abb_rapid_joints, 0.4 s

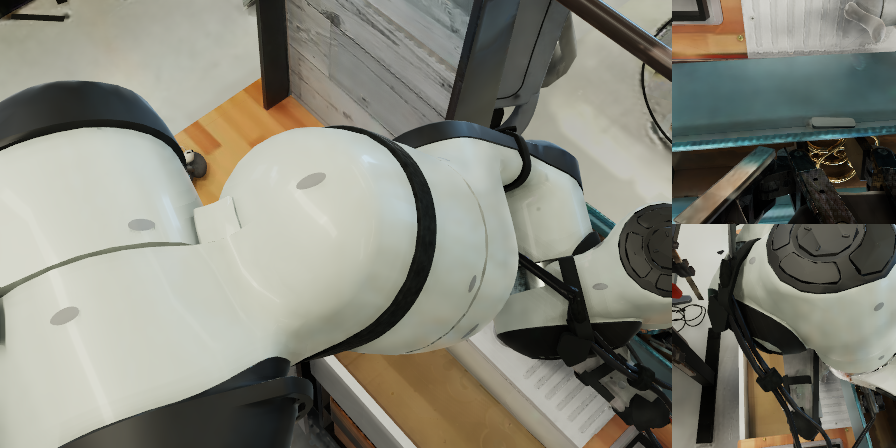R joints -17 61 3 -82 16 163 -34, 766 -205 260, 38 1 -93, -5 100 -1, 34. Camera 306 -251 1033, 30 38 -87, 79 -61 0
MoveAbsJ [-17.5,60.7,2.6,-81.6,15.8,162.8,-34.1], vmax, fine, tool0;
g_MoveTo 34.2;

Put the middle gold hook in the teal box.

MoveAbsJ [-17.1,59.7,2.2,-82.4,16.0,162.2,-34.0], vmax, fine, tool0;
g_MoveTo 0.4;
